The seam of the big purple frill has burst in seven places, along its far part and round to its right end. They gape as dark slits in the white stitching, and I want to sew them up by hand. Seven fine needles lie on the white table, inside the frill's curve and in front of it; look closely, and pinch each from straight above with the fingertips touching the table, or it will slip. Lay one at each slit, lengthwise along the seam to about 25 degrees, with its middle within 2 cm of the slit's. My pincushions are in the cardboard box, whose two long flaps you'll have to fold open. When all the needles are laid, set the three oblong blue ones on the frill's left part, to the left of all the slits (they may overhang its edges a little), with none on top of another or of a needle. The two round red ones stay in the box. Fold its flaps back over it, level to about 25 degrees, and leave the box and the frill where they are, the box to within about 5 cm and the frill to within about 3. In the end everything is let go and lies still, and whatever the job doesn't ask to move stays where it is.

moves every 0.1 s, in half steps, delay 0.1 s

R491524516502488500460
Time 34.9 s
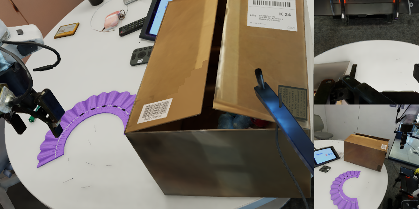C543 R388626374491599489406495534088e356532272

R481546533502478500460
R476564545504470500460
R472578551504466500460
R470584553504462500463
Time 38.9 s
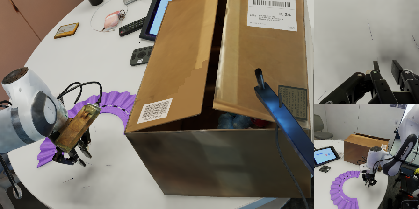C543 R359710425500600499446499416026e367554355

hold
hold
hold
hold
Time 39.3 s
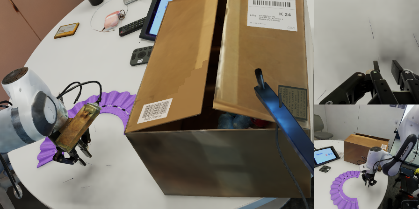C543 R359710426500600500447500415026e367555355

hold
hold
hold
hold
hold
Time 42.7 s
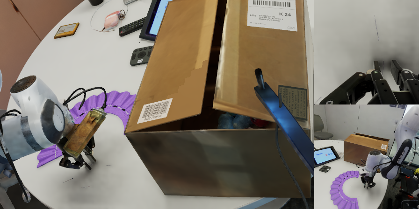C543 R359717427499600501450500414019e368560360

R500508498
R500510498
R500510498
R500510498
R500510498
R500508498496500498493
R500508498496500498493
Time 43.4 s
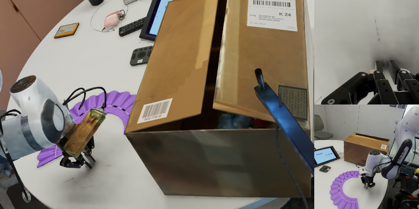C543 R359717427499600501450500414016e368560360

R500508498496500498491
R500508496
R500508496496502498493
R500506494
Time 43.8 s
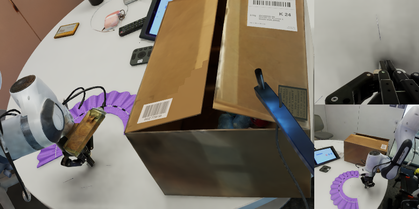C543 R359717427499600501450501413007e367560360

R500506494
R500506494
R500506494
R500506494
R500506494
R500506494
R500506494
R500506494
R500506494
R500506494
R500506494496502500490
R500506494
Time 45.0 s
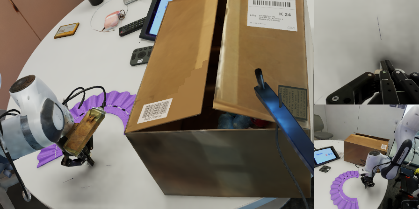C543 R359717427500600501450501413004e367560360

R500506494
R500506492
R500506492
R500506492
R500506492
R500506492
R500506492
R500506492
R500494492
R500484492
R496454510498488500499
R491424526498472500499
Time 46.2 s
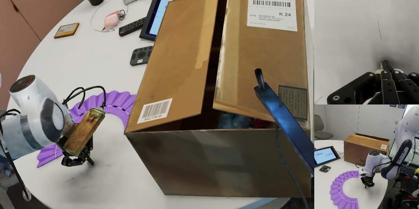C543 R359717427500600500451500413001e367560360

R484416553498460500499
R483418575500456500499
R492434566500466500499
R489456570500466500499
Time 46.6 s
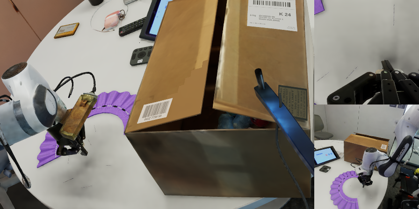C543 R356709436500600500468500405001e368559359

R487472576500464500499
R487484574500466502499
R483490585500466502499
R482492593498462502499
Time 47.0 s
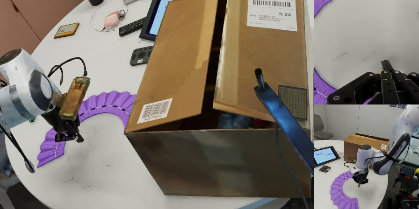C543 R353707445501600500485500401001e368562361

R485492587498466502499
R482490593500466504499
R480490599500464504499
R483488589500468504499
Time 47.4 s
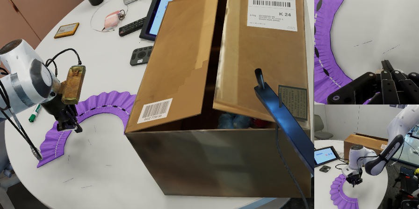C543 R350707456501600500503500400001e368569366

R482488595500466504499
R482488599500464502499
R483488591500466502499
R483498585500466502499
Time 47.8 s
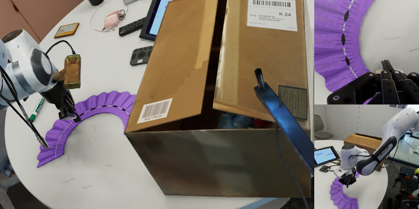C543 R347707468501600499520499402001e368578370

R485504575500468502499
R485508567500470504499
R490506558502476504499
R492508544502482504499
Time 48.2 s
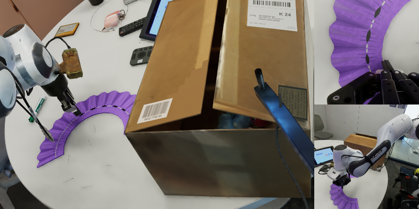C543 R345710476501600499534499406001e367587374

R497506532502486502499
R497504524500490502499
R497500518500490502499
R497498518500492502499
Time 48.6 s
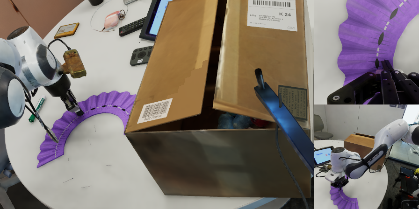C543 R345714479501600500539499408001e366593375

R499498516500492502499
R499496514500492502499
R500490512500494502499
R500486512
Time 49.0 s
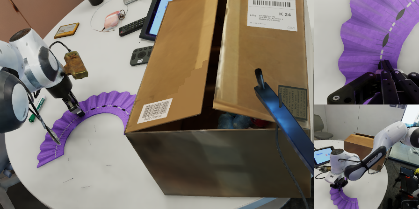C543 R345716480501600499541499409001e366596376

R500486510
R500486508
R500486508
R500486506
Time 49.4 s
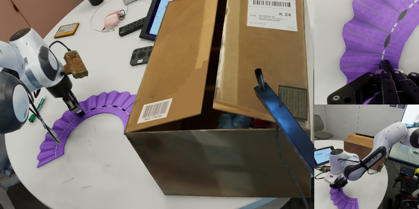C543 R344716480501600500542499409001e365596376

R500486506
R502488504
R502490502
R502494500
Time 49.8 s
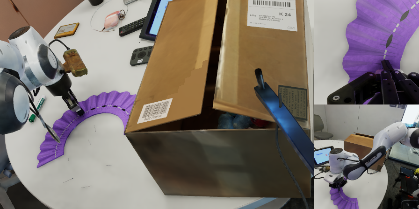C543 R344715481501600500543499410001e365597376

hold
hold
hold
hold
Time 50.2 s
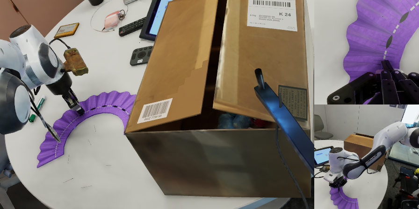C543 R344714481500600499543499410001e366597376

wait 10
R496506500
R492512502
R492512502
R494512504
R496510504500502500518
R498506506502502500518
R500500506502502500516
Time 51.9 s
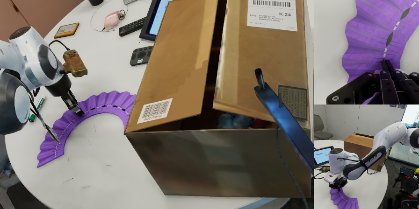C543 R344715480500600499543499410009e366597376

R500494506502502500506
R500476506502502500507
R500458506502502500507
R499448478502504500505
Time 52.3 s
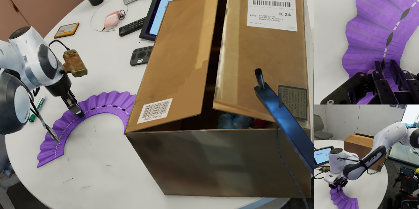C543 R344714481500600500543500410027e366595376

R498444446500506500500
R499448420498508500500
R500460402500510502500
R502472392502512502500
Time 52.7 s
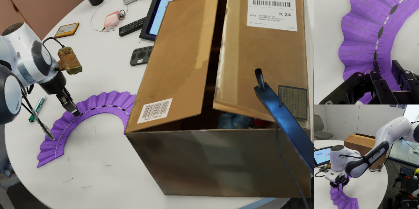C543 R343709476501600498543498410027e367588374

R502482386504512502500
R502486384504512502500
R502484384504512500500
R502482388506512500500
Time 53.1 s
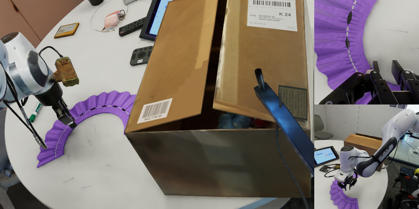C543 R343708459500600497539497408027e369574368

R502480390506512500500
R504480392506512500500
R504480396506512498500
R506478398508512498500
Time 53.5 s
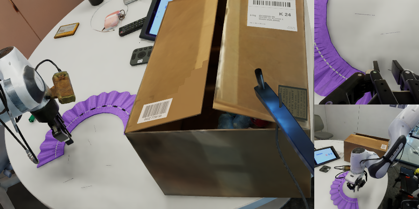C543 R343708445499600496536497407027e370566364

R506478400508510498500
R506478404508510498500
R505484408510510498500
R505488418510510498500
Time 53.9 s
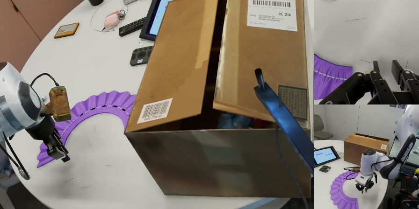C543 R343708428499600496532496405027e369558358

R505492430510510498500
R502492446508508498500
R501488468510506498500
R498494488510506498500
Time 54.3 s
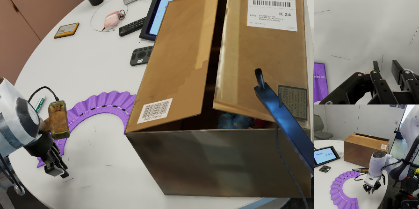C543 R343710416500600495529496405027e369554355

R498502502510506500500
R496506508510504500500
R496510512510504500500
R493512514508504500500
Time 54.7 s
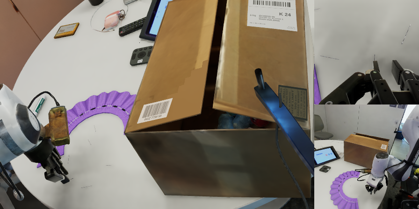C543 R344711414500600496528496404027e368553354

R491516514508504500500
R489518516508504500500
R491518518508504500500
R491512520508504502500
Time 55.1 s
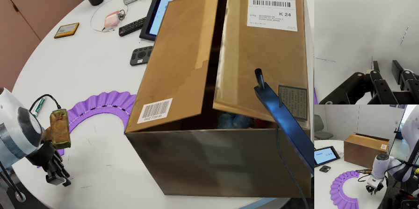C543 R344713413501600496528496404027e367554355

R491506522508502502500
R491502524510502502500
R491500524510502502500
R491500524508502502500
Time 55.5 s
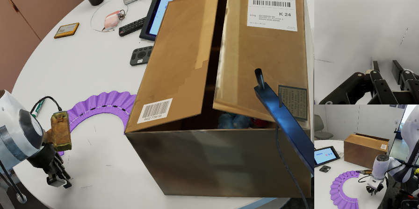C543 R344714413500600497527497404027e367555356

R493502518506502500500
R495502514
R496502510
R498502508
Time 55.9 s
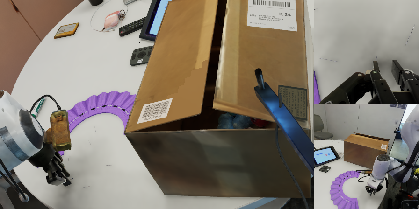C543 R343714415500600499527499404027e367555356

R500502504
hold
hold
hold
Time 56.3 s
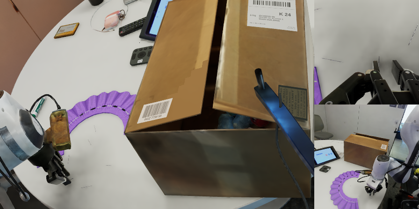C543 R343714416500600500527500404027e366556356

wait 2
R498504508500498500500
R495508516502496500500
R495512514502496500491
R496516510500498500491
R498516506500498502494
R498514504
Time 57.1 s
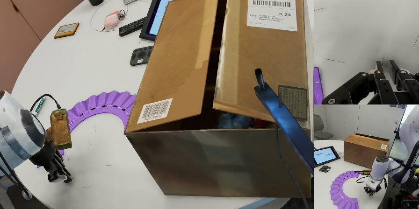C543 R343716417500600500528500404017e366557358

R500512502
R500510502
R500510502
R500508502
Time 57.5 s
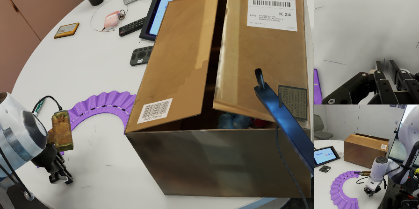C543 R343717417500600500528500404017e366558359

R500510502
R500510500
R500512500
R500512500
R500510500
R500508500
R500508500500500500494
R500506500500500500494
R500506500500500500491
R500506498
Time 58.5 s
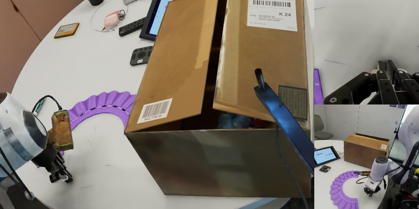C543 R343717418500600501528501404012e366558359

R500506498500500500492
R500506498
R500506498
R500506496
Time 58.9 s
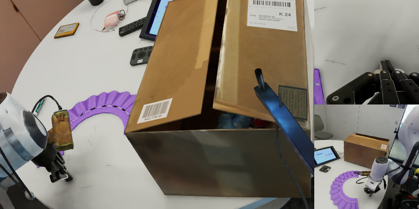C543 R343717418500600501528501404003e366558359

R500506496
R500506496
R500506496
R500506496
R500506496
R500506496
R500506496
R500506496
R500506496498500500490
R500506496
R500506496
R500506496
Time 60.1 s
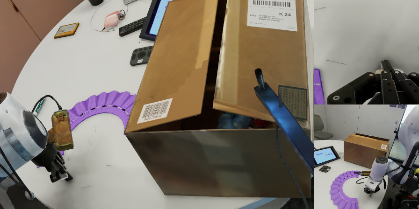C543 R343717418500600501528501404001e366558359

R500506496
R500506496
R500506496
R500506496
R500506496
R500506496
R500494496
R500482496
R505446522498504500499
R510410550498506500499
R515412577498508500499
R521424589498506500499
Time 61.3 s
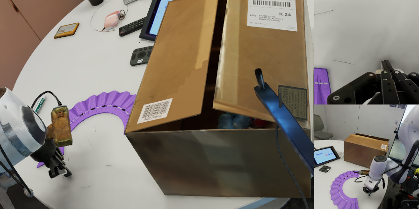C543 R343714422500600502526502403001e367558358

R523448591496504500499
R514470563494502502499
R509484566494502502499
R505492572494502504499
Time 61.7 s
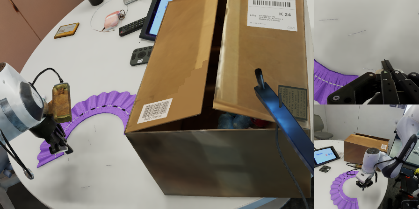C543 R347706436502600503521502402001e369558358

R507494586494502504499
R503494570494500506499
R503494576494500506499
R505492580494502506499
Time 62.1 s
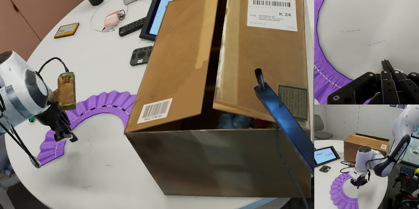C543 R349707447502600503519502402001e370563362

R507490590494502506499
R503490572494500506499
R501490576494500506499
R501492580494502506499
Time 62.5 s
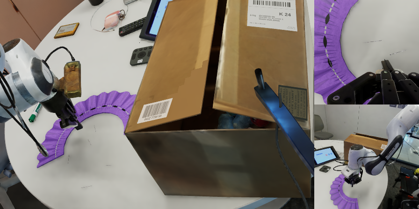C543 R351707459503600502516502401001e370570366

R503490592494502506499
R497490574496500508499
R497494578496500508499
R499498576494502508499
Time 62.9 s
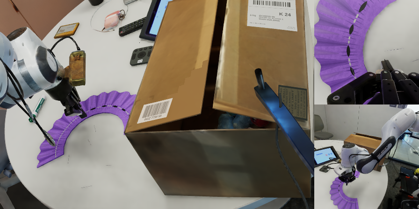C543 R353707470503600502513502401001e370578370

R499498576494502506499
R499498572496500506499
R496498554496498508499
R495506538496498508499
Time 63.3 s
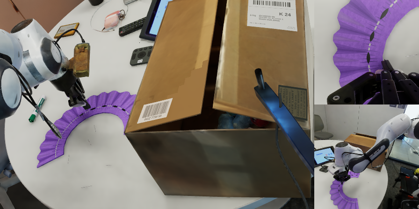C543 R354708480503600502511502401001e369587374

R495512524494498508499
R493512516494498506499
R494510512496498506499
R494506510496498506499
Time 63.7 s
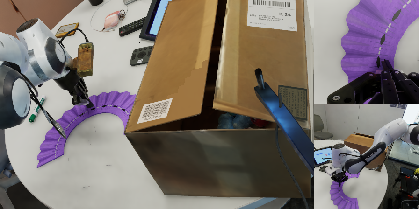C543 R354712483503600502510501401001e369594375

R496504508496498506499
R498502508496498506499
R498502508496498506499
R498496504494498506499
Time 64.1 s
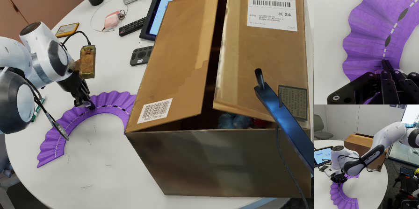C543 R354715484502600502509502400001e368598376

R496490502494496506499
R496488500494496506499
R496488498496496506499
R496486496496496506499
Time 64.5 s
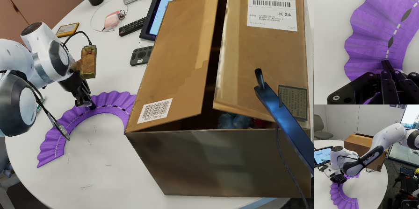C543 R354716485503600502509501400001e368599376

R496486496496496506499
R498488496496496506499
R498488498
R500492498
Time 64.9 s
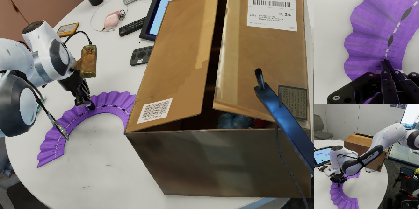C543 R354715484500600500511500401001e368599376

R500494498
R500496498
R502498496
R502498498
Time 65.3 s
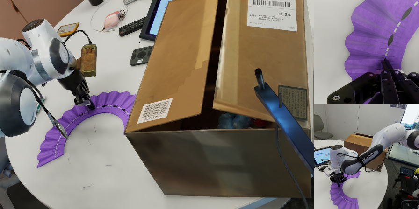C543 R354715484500600500511500401001e368599376

hold
hold
hold
R498498498
R498498498
R498498498
R498498498
R498498498
R498498496
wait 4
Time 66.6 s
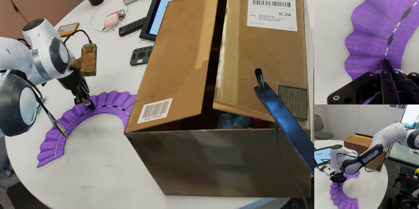C543 R354714484499600500511500401001e368599376

hold
hold
hold
hold
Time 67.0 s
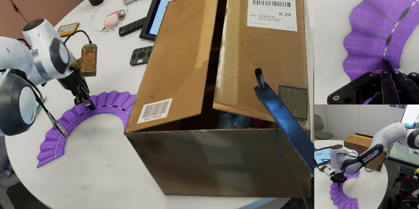C543 R354714484499600499511499401001e368599376

hold
R500506504
R500514506
R500514506
R500514506
R500514506500500498518
R500512506500502498518
R500506508502502498516
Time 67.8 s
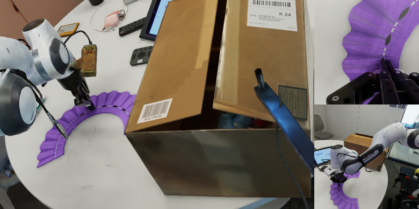C543 R354715483499600499511499401009e368599376

R502496510502502498506
R502476510502500498507
R502458510502500498507
R501448480502502498505
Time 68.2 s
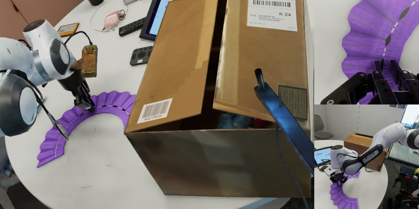C543 R354715484499600499511499401024e368598376

R502442448
R503444422500506500500
R506456400500508500500
R508468386500508500500
